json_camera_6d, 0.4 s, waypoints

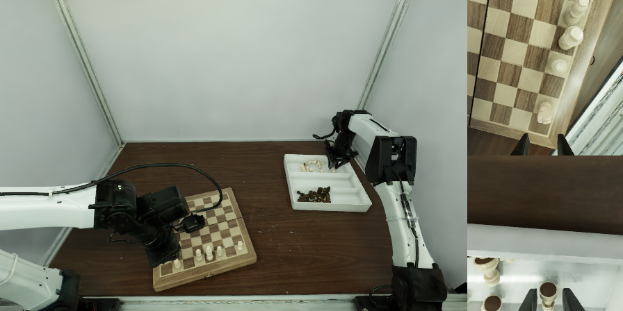R 422 45 938, 1 73 69, 100 -4 3, 25. L -156 249 569, 20 66 72, 52 56 -65, 24. Camera 656, -1 -78 -63
{"right": {"position": [0.422, 0.045, 0.938], "rotation": [-0.045, -0.688, 0.725, 0.999, -0.038, 0.026], "gripper": 0.025}, "left": {"position": [-0.156, 0.249, 0.569], "rotation": [0.834, -0.500, 0.232, 0.515, 0.557, -0.652], "gripper": 0.024}}

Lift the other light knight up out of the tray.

{"right": {"position": [0.422, 0.046, 0.939], "rotation": [-0.045, -0.686, 0.726, 0.999, -0.038, 0.026], "gripper": 0.023}, "left": {"position": [-0.156, 0.249, 0.569], "rotation": [0.834, -0.500, 0.232, 0.515, 0.557, -0.651], "gripper": 0.024}}
